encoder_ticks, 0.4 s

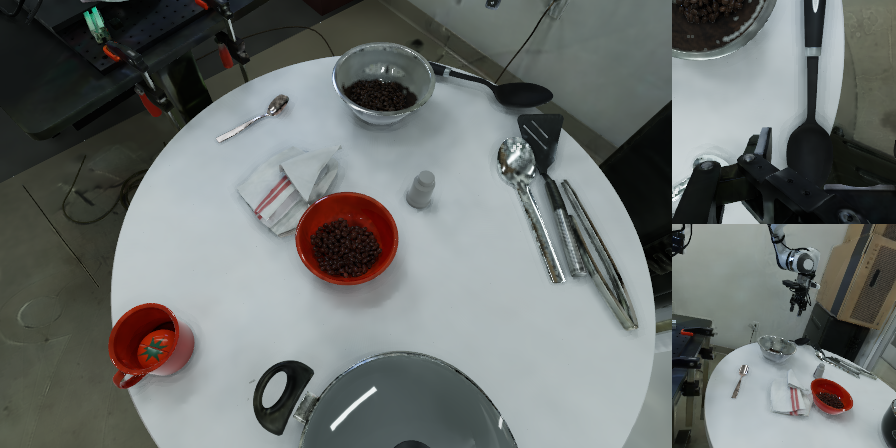R joints 31 43 0 -88 -2 131 21, 603 370 200, 0 -1 -100, -22 97 -1, 83. Camera 812 -285 579, -30 34 -89, 75 67 0
2405,2540,2052,1046,2026,3541,2285,83

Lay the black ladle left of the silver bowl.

2403,2545,2053,1050,2029,3543,2283,83
